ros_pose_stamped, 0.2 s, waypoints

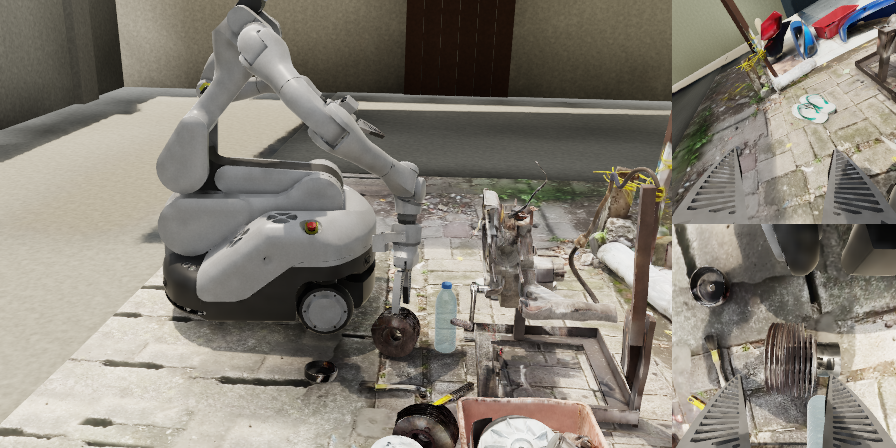R 406 -298 144, -5 -20 -98, 34 92 -21, 108. L 355 285 465, 80 3 -60, -28 -87 -41, 119. Base. Camera 241 -2120 1056, -1 94 -34, 100 1 0
right_pose: {position: {x: 0.4062, y: -0.2976, z: 0.1438}, orientation: {x: -0.172, y: -0.980, z: 0.104, w: 0.006}}
right_gripper: {position: 0.1078}
left_pose: {position: {x: 0.3555, y: 0.2853, z: 0.4654}, orientation: {x: -0.867, y: 0.224, z: -0.426, w: 0.129}}
left_gripper: {position: 0.1192}
base: {forward: 0.0000, left: 0.0000, turn_left: 0.000}

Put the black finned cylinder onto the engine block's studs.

right_pose: {position: {x: 0.4066, y: -0.2973, z: 0.1400}, orientation: {x: -0.172, y: -0.980, z: 0.104, w: 0.006}}
right_gripper: {position: 0.1082}
left_pose: {position: {x: 0.3555, y: 0.2854, z: 0.4655}, orientation: {x: -0.867, y: 0.224, z: -0.426, w: 0.129}}
left_gripper: {position: 0.1198}
base: {forward: -0.0002, left: -0.0001, turn_left: 0.000}
